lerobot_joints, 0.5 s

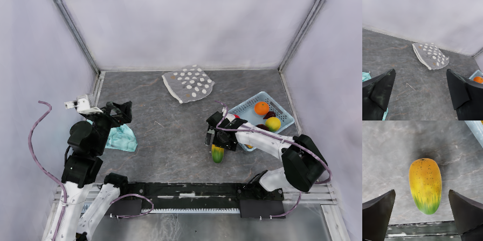R joints 42 82 49 -41 12 54, 207 -136 68, 34 0 -94, -23 -97 -9, 88. L joints -16 29 50 -23 -10 -22, 233 260 369, 100 -10 -2, -8 -92 38, 89. Camera -165 16 950, 50 2 -87, 0 -100 -3
{"right_j1.pos": 42.1, "right_j2.pos": 82.0, "right_j3.pos": 48.5, "right_j4.pos": -40.7, "right_j5.pos": 12.4, "right_j6.pos": 53.8, "right_grip.pos": 99, "left_j1.pos": -16.2, "left_j2.pos": 28.7, "left_j3.pos": 50.3, "left_j4.pos": -22.7, "left_j5.pos": -10.1, "left_j6.pos": -22.4, "left_grip.pos": 100}

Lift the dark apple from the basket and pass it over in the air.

{"right_j1.pos": 27.7, "right_j2.pos": 87.5, "right_j3.pos": 70.7, "right_j4.pos": -68.2, "right_j5.pos": 14.5, "right_j6.pos": 40.0, "right_grip.pos": 100, "left_j1.pos": -16.2, "left_j2.pos": 28.7, "left_j3.pos": 50.3, "left_j4.pos": -22.7, "left_j5.pos": -10.1, "left_j6.pos": -22.4, "left_grip.pos": 100}
